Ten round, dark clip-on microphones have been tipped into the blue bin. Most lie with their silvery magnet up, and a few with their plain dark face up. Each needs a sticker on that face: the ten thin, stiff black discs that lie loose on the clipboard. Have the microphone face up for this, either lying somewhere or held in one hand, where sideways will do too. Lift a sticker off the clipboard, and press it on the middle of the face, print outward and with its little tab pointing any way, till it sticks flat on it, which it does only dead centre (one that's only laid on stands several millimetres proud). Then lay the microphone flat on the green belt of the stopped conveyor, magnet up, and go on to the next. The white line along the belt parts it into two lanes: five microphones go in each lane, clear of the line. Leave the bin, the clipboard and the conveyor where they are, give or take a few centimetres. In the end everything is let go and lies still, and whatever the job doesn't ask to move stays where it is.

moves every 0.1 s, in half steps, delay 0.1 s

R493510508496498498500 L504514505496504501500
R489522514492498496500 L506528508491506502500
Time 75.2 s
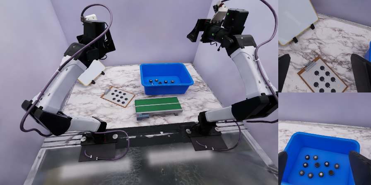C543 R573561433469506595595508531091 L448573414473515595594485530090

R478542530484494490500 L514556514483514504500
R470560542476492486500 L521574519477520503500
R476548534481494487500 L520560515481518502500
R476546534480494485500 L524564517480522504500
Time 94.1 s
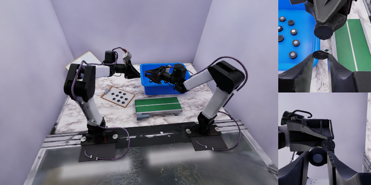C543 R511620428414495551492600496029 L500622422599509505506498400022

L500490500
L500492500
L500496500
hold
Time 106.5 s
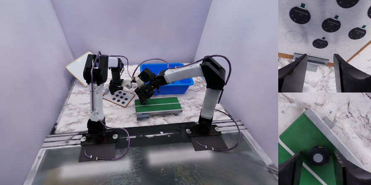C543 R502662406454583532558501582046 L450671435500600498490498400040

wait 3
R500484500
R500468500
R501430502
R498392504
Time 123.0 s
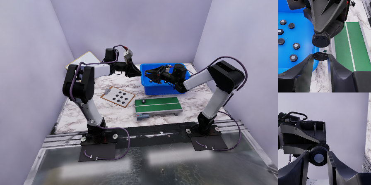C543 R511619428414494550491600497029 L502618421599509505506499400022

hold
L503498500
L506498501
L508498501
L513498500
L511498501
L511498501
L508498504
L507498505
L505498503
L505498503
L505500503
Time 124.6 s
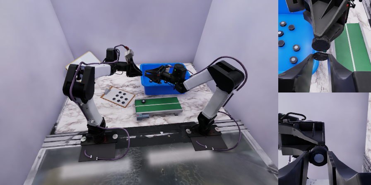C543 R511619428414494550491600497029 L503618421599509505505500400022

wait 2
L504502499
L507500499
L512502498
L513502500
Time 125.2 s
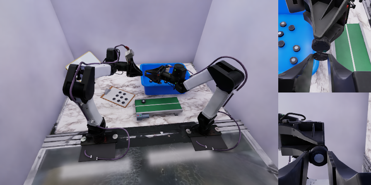C543 R511619428414494550491600497029 L504618421599509505505500400022

L513502503
L513504503
L513504503
L514504501
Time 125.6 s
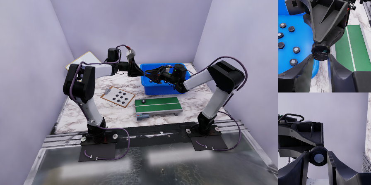C543 R511620428414494550492600497029 L506618421599509505505500400022

L514504501
L514504501
L511504501
L511504501
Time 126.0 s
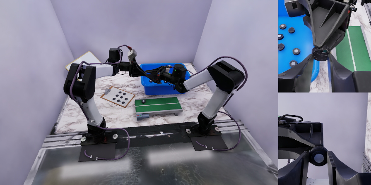C543 R511620428414494550492600497029 L507618422599509506506501400022

L510502500
R499496498 L510502500
R499496498 L510502497
R497496497 L510502497
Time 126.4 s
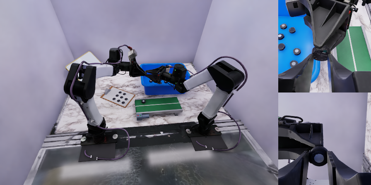C543 R511620428414495551492600497029 L508618422599509507507500400022

R497496497 L510502497
R497496497 L509502495
R497496497 L509502495
R497496497 L509502495
R496496495 L506502495
R496496495 L506502495
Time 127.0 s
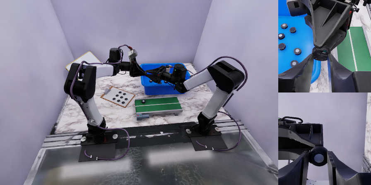C543 R512620429415495552492600497029 L508618423599509507507500400022

R495496494 L505502493
R495496494 L505502493
R496496495 L505502493
R496496495 L499500493500502500534
R495496494 L491500492500502500534
R496496495 L490500490499504498528
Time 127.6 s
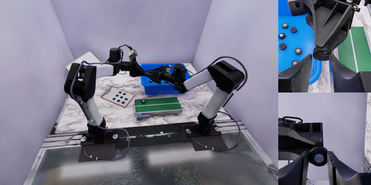C543 R512620428414495551492600497029 L508618423599510508508501400039

R500496503 L487500484499506498500
R509496508 L474500493
R513498510 L468500498
R519498511 L452498498
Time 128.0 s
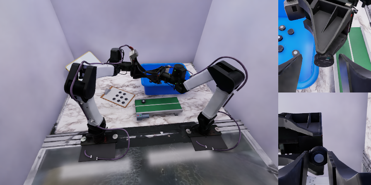C543 R510620427413495549492600497029 L509618422599509505505500400055

R520498509 L438498493
R519504505503500495490 L425506499491490505500
R517510502505498491490 L422510499486484511500
R513520497508494481490 L428520499477476519500
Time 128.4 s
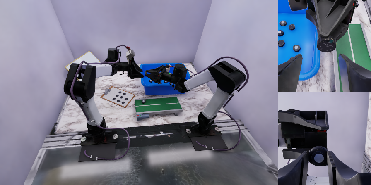C543 R512619427413493549492600499029 L504619423599510507507497400055

R509532495510492474490 L433524506472470523500
R507540492514488463490 L435528512469462525500
R505542491519486456490 L434536514466458528500
R505540491522482454490 L434538517464456529500
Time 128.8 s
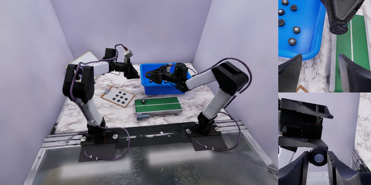C543 R512621425410500545502600504029 L498623424596522516519485403055

R507542489525482451490 L435534519464456529500
R508548488524482450490 L435534522464454529500
R507556487522482448490 L434538520464454529500
R509554485522480448490 L434544520461452529484
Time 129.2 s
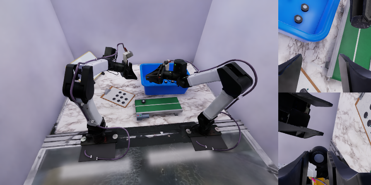C543 R511624423408512538520596519029 L492628426589537528538475411055

R509554482522480448490 L435548522459452528484
R511552481521480447490 L435550522457452530488
R510552477521478447490 L437548520457452530500
R511552478521478447490 L435548519459452528500
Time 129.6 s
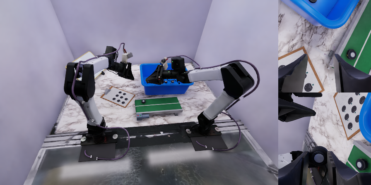C543 R511629421409528532538586533029 L487634430576554536558468425039

R513552481524480447490 L436546516459452528500
R516556485523482446490 L437544515459454528500
R516558485523482446490 L439544513460454530500
R517560486523484446490 L441542509460454530500
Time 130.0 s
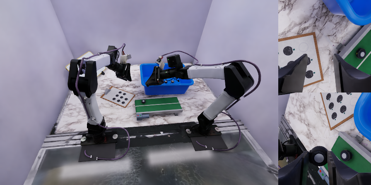C543 R510632417414542527550571549029 L481640434561570538575465444039

R518562488522484444490 L441542507460454530500
R518568488520484442490 L440540505459454528500
R520568489520486442490 L438540506459454528500
R521566491522486444490 L438540503459454528500
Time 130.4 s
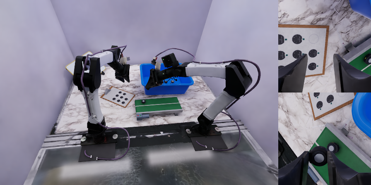C543 R510636413422556526558552563029 L477646437543583534588468466039

R524566491523486443490 L439540501460454530500
R523562494522486444490 L439540498460454530500
R523562497523486446490 L438538496458454531500
R524558498519488451490 L438538496457456530500
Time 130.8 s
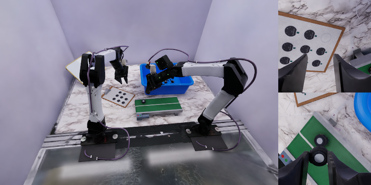C543 R509643409433569527561530574029 L472653441526593526596476488039

R524554501518492455490 L438540493457456530500
R523548502514494460490 L440538487462460526500
R519542505512496464490 L441534481463462525500
R519550505510496468490 L444526481469468522500
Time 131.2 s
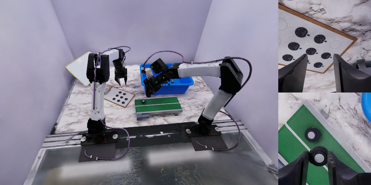C543 R510649407443577529559513580029 L469660444512598513599487507039

R519556505510498471490 L446520484474470519500
R518560506505500478490 L451522483479476515500
R518562506503502482490 L454524481482480512500
R518562506499502486490 L456522481485484510500
